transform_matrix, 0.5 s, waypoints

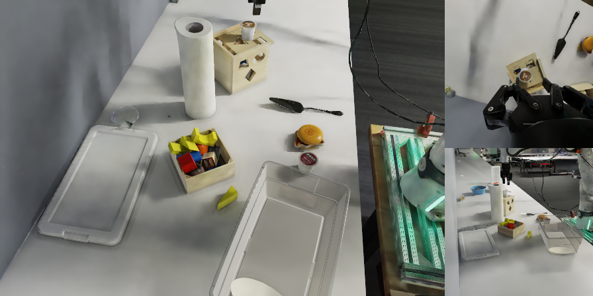R 554 -320 237, 2 0 -100, -35 94 -1, 64. Camera 458 595 725, 12 -61 -78, -98 -20 1
matrix: -0.937 -0.350 0.020 0.554 -0.350 0.937 -0.003 -0.320 -0.017 -0.010 -1.000 0.237; gripper: 0.064

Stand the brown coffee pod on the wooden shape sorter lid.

matrix: -0.933 -0.361 -0.001 0.528 -0.361 0.933 -0.002 -0.316 0.002 -0.001 -1.000 0.250
